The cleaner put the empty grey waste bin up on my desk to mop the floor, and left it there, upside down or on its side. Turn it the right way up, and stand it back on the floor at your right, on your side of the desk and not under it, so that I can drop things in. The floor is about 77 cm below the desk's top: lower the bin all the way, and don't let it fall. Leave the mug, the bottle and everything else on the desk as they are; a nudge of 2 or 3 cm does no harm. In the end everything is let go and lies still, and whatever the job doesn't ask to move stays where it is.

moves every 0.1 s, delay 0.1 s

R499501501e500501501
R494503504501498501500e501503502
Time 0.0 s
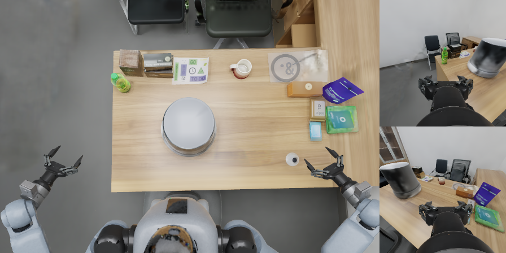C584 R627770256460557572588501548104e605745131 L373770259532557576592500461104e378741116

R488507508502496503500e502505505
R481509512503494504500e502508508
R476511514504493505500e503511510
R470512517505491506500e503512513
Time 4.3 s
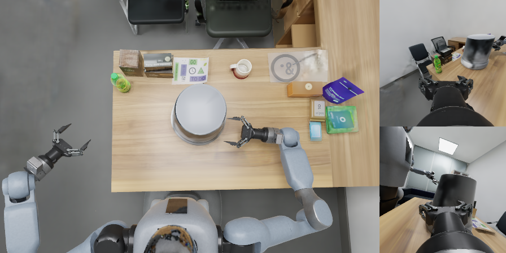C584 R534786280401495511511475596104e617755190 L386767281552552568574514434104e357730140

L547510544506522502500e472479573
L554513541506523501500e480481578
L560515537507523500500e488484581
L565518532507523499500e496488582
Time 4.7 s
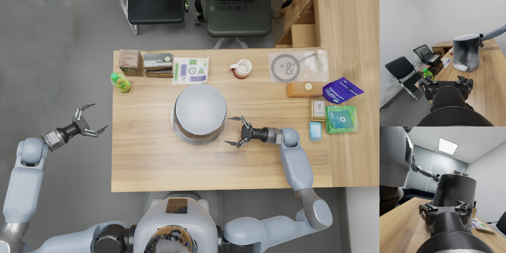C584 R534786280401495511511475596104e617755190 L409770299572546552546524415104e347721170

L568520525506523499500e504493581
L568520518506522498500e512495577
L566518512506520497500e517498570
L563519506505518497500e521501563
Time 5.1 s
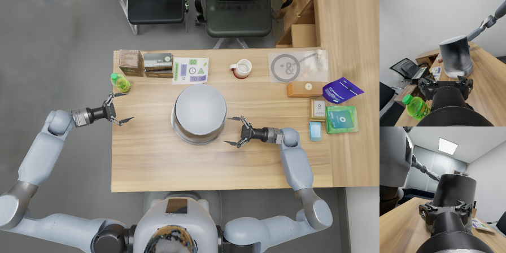C584 R534786280401495511511475596104e617755190 L439777307587539529516533407104e349718203

L557517500504517497500e523503555
L549514497503514496500e523504546
L540512496503511497500e521504536
L528510496502508498500e516504525
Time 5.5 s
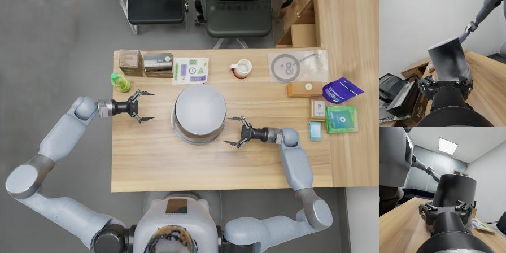C584 R534786280401495511511475596104e617755190 L463782307594533509495539408104e358719225

L516506498501505499500e510503515
L504504500e504502506
hold
hold
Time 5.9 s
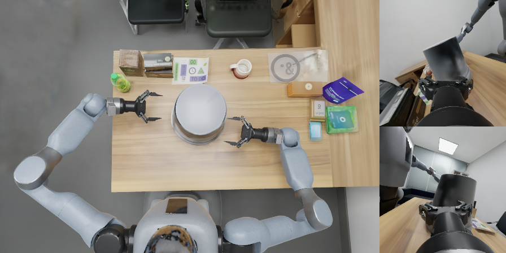C584 R534786280401495511511475596104e617755190 L469784306595532504490541409104e362720231

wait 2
R502499506502500500500 L504500499500501500500
R504498512503501500500 L508501498499502500500
R504498514503502500500 L511501497498502499500
R504499513503501500500 L510501498498502499500
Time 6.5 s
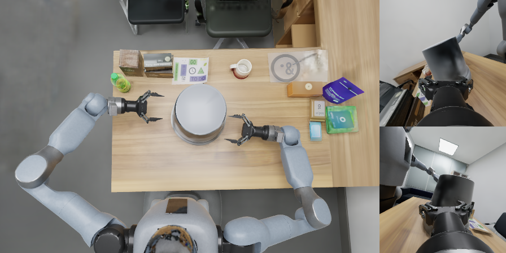C584 R534785283401494512513472595104e616756191 L471785305595531502489540409104e363720232

R505499513503501500500e492514505 L509501499499502500500e503509504
R504500510e493513502 L507500500e501510501
R502501510502501501500 L506500499499502500500
R500501511502499502500 L506500499
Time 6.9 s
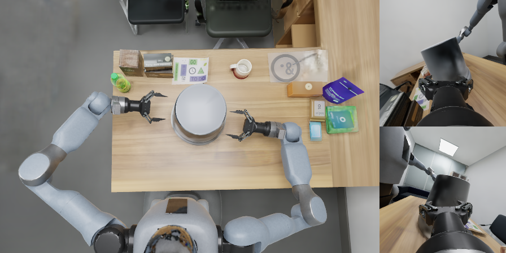C584 R536784288401493513514469594104e613760193 L474785305595531499487538409104e364723234

R499500514503499502500 L508499501500502500500
R500500511 L505500500
R497502504 L508499499499503500500
R494503500 L511499498498504500500
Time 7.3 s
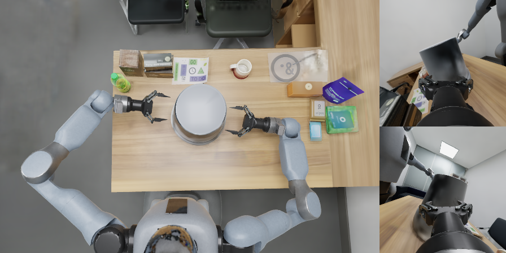C584 R536784292401491512514466593104e610764197 L477785304595531496484537409104e366723236

R492502500501500500500e495508500 L513499498499503499500
R494502500e495509499 L507500500e503507503
R495501500 L507500499499502500500
R495502500 L508500499499503500500
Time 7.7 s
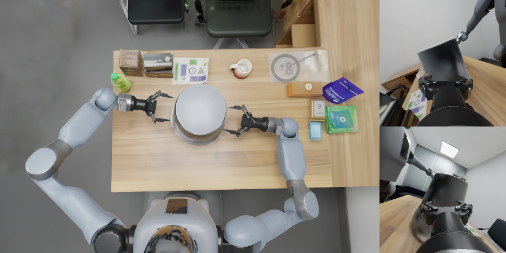C584 R534784293401491512515464592104e609766197 L481785303595530491480536409104e368725239

R495502499 L507500500
R497502499500499500493 L502500500499500500493
R498503499500499500493 L501499500500500500493
R499503499499500500494 L500500500500500500494
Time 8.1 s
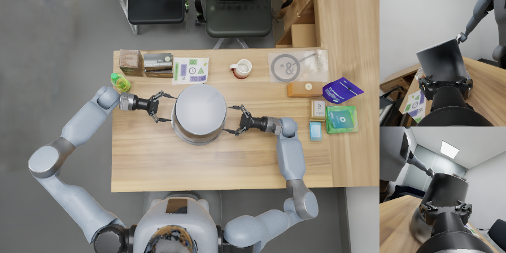C584 R532784293401491512514464592100e609766197 L483785303595530489478535409100e370725240

R499502499
R499502499
hold
hold
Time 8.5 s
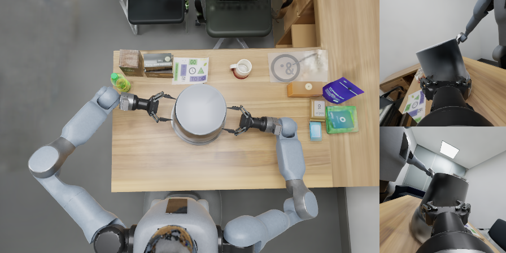C584 R532784293401491512515465592096e609766197 L483785303595530489478535409097e370725240

R500501500500500500494 L501499500500500500494
R500501500500500500494 L501500500500500500494
L500500500500500500495
hold
hold
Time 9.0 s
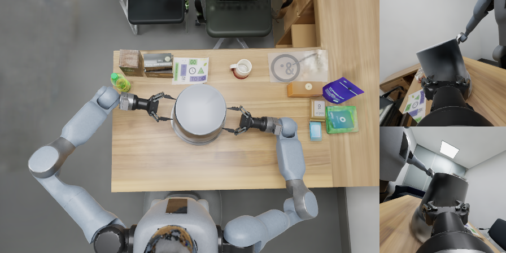C584 R532784293401491512515465592092e609766197 L482785303595530489479535409091e370725240

hold
R499500499500500500493 L501500500500500500494
R499500499500500500493 L501500500500500500494
R499500499500500500495 L501500499500501500495
L502500498
L502500498
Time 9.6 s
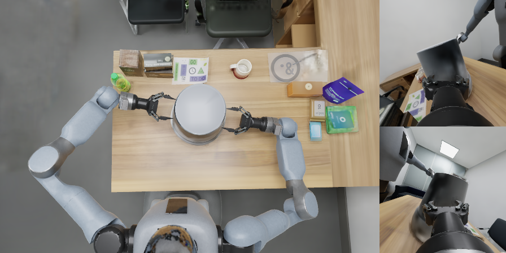C584 R533784293401491512515465592088e609766197 L482785304595530490479535409088e370725240

L502500498
R499500499500499500493 L502500498500501500494
R499500500500499500493 L502500498500501500494
R498500500500500500494 L502500498500500500494
R497500499 L503500498
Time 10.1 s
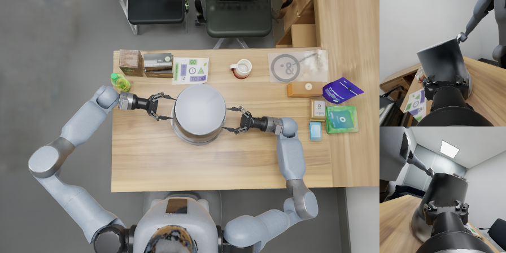C584 R533784293401491512515465592084e609766197 L482785304595530490479535409086e370725240

R497500499 L503500498
R498500499 L504500497
R498499499500499501505 L504500497500501500504
R497499499 L504500497
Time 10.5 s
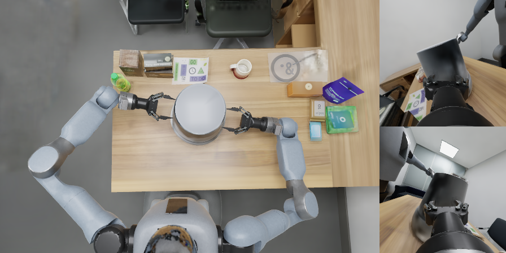C584 R533784293401491513515465592084e609766197 L482785304595531490479535409085e370725240

R497500499 L504500497
R497500499 L504500497
R497500499 L504500497
R497499499 L504500497
R497499499 L504500497
R496499499 L504499497
R496498499 L505498497
R495497499 L506497497499501500500
R495496499 L506497496
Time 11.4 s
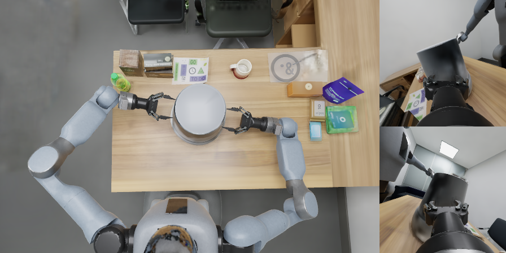C584 R533784293401490513515465592083e609766197 L482785304594531490479535409084e370725240

R494496499 L507496496
R494495499 L508495495
R494494499 L508494495499501499500
R494493499499499501500 L509493495
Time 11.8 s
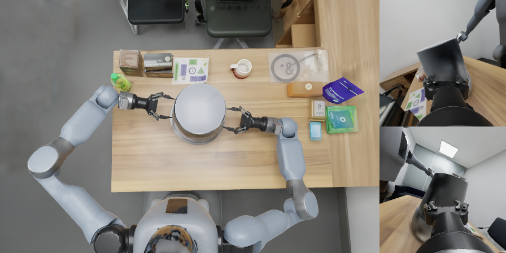C584 R533784293401491513515465593083e609766197 L481785304594532490479534408084e370725240

R494491499 L509491495
R494490498e498503499 L509489494498501498500
R494487498500499501500e499503499 L509486494498501498500
R493486498499499502500 L508484495498502498500
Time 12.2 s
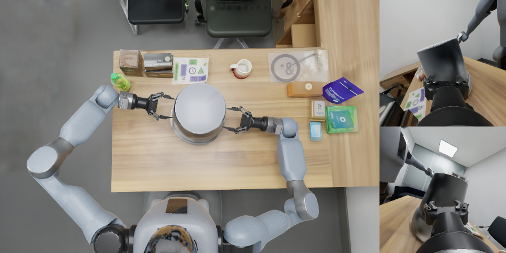C584 R533783293401492513515467593083e609766196 L481784304594533490479532408083e369724240

R494483499498498502500 L509481495498502498500
R494481499498498502500 L509480495497501499500
R495485498 L510483495
R494491498 L509488495500502497500
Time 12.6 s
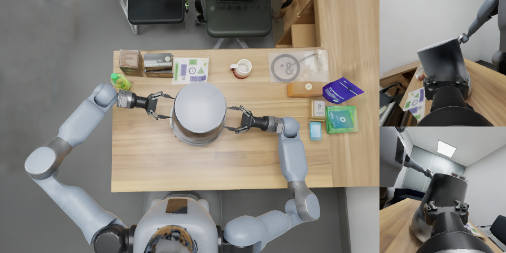C584 R533779293401492513515471595083e610765196 L481781304594533489479528406083e369722240

R494493498 L509491495500502497500
R494494499 L509491496
R495494499 L510491496
R495494499 L510492496
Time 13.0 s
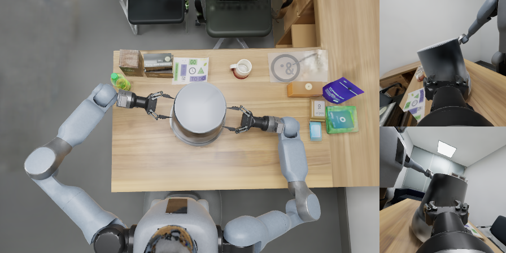C584 R533778293401491513515471594083e610764196 L481780304594533489479528406083e369722240

R495494499 L510492496
R495494499 L510492496
R495494499 L510492496
R495494499 L510492496
R495494499 L510492496
R495494499 L510492496
R495494499 L510492496
R495488498499499502500 L510486495499501498500
R495482498498499502500 L510480495498501499500
R495482498498499502500 L510478495498501498500
R494482498498499502500 L510478494497501498500
R494481498497499502500 L510477493496501498500
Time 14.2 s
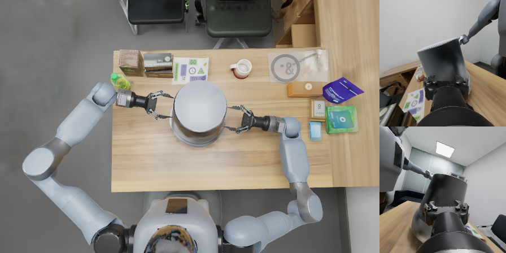C584 R533774293401491513515475596082e612762195 L481777303593533488479524405083e368720239

R494479497496498502500 L510474493496501498500
R494480496496498502500e508486500 L511475493495501498500
R494485496498499502500e507487501 L511480494497502498500
R494487495495498502500 L511481492495502499500
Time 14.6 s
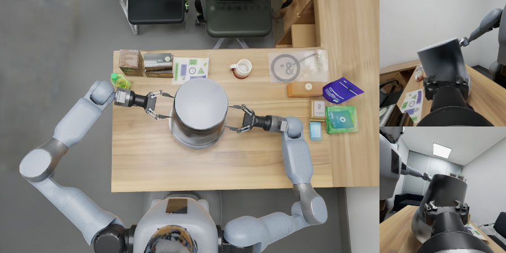C584 R533769293401490514515481597082e614758194 L481771303593533487480517404083e368718239

R495485494491498503500 L511479489491501499500
R495482492490498503500 L512477488490501499500
R494487493494498502500 L511483490493501499500
R494492491491497503500 L511488487490501500500
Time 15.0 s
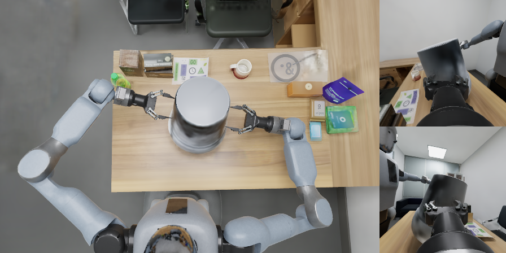C584 R534764292402490515515494599082e616754193 L482766301593533484481505402083e368716239

R494495488484496505500 L511490483484500501500
R494498486482496504500e506486496 L512493481483500501500
R494500485483496504500e506486496 L512495481482500501500
R493500486483496503500 L511496482482500500500
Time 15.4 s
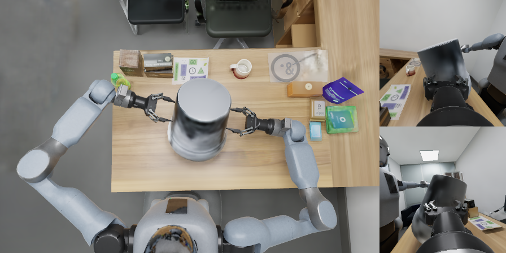C584 R534764289402488515513517598082e618750191 L483766296592533479484482403083e368715239

R493501487483495503500 L510497483482499500500
R493502488483495504500 L510500484482499500500
R492502489482495504500 L510501484482499500500
R493503488483495503500 L511502485482499500500
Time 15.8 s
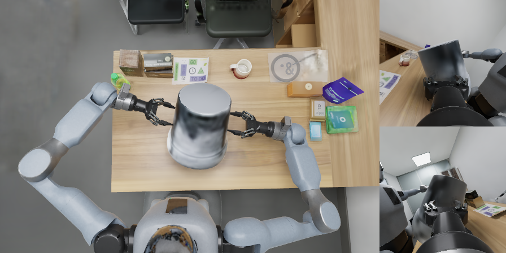C584 R535767287402489516510543590082e620747190 L483768292592529474488457411083e368716239

R494503487485495503500 L512503485483500499500
R494501489490496503500 L511500489489500499500
R495501488491497503500 L512500489490501499500
R496502487489497503500 L514500488489501499500
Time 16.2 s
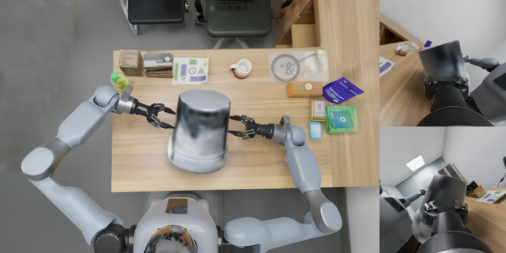C584 R536771285402491516507561579082e620745189 L484771288592525471491439421083e369718240

R496504486488497503500 L513504486488501499500
R496503486489497504500 L513503487488500499500
R496503485490497504500 L514503486489501499500
R500500500500500500500 L500500500500500500500
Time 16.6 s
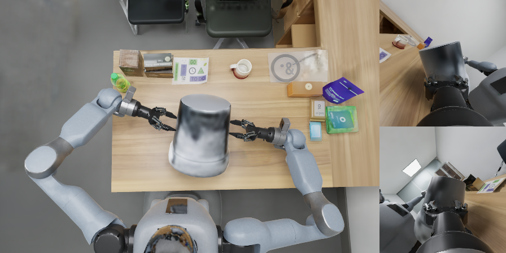C584 R537775281402491516505574568082e621743188 L485774285592521468492429430082e370720241

R500500500500500500500 L500500500500500500500
R499496502 L501493505496498499500
R499496502 L500495503
R499495501 L499496503
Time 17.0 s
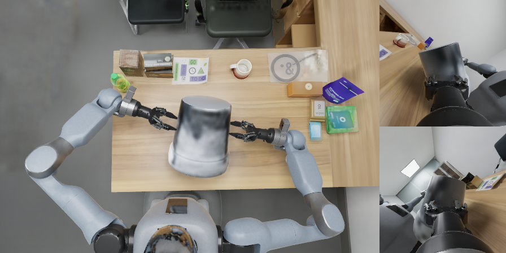C584 R537776281402492517505575566080e621743187 L485775285593521469493427432080e370720241

R499496500 L500496502
R499496501 L500496502
R499496501 L501496502
R498496501 L501496502
R497496501 L502497501
R497497500 L502498500
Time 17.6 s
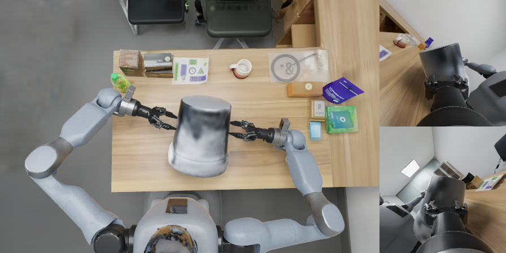C584 R537775282402492517505575566080e621743187 L485774286593521469493427432080e370720241

R496497500 L503498500
R496497499 L504498499e504494504
R495497499 L504497499e504493504
R495498499 L505498497
